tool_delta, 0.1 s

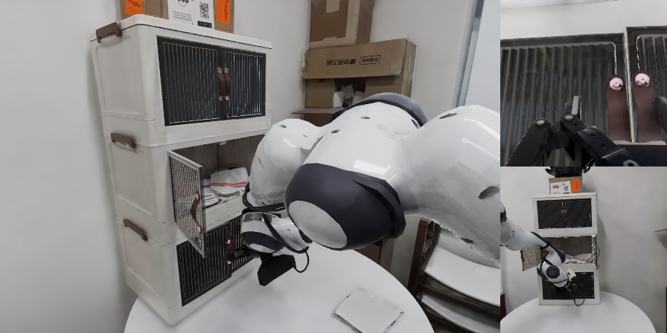R -53 509 800, -54 56 63, -75 1 -66, 72. Camera 650, 0 26 97, 100 1 0

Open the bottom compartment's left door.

R513498461492499496501
